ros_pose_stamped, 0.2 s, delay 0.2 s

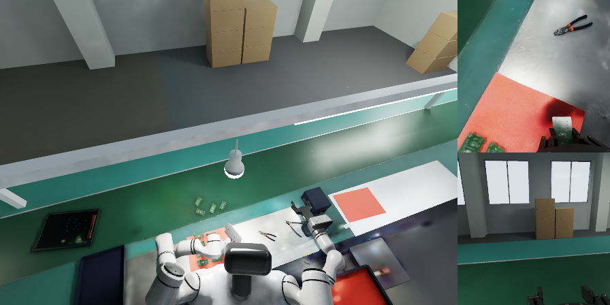R 419 -334 226, 93 24 -28, 25 -97 0, 64. L 200 22 50, 13 -25 -96, -75 -65 7, 27. Camera -78 63 1262, 62 -1 -78, 3 -100 3
right_pose: {position: {x: 0.4195, y: -0.3336, z: 0.2264}, orientation: {x: -0.793, y: -0.101, z: -0.595, w: 0.079}}
right_gripper: {position: 0.0642}
left_pose: {position: {x: 0.1997, y: 0.0222, z: 0.0496}, orientation: {x: 0.902, y: -0.407, z: 0.112, w: 0.090}}
left_gripper: {position: 0.0273}

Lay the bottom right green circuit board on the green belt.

left_pose: {position: {x: 0.2059, y: 0.0307, z: 0.0544}, orientation: {x: 0.904, y: -0.402, z: 0.113, w: 0.088}}
left_gripper: {position: 0.0000}
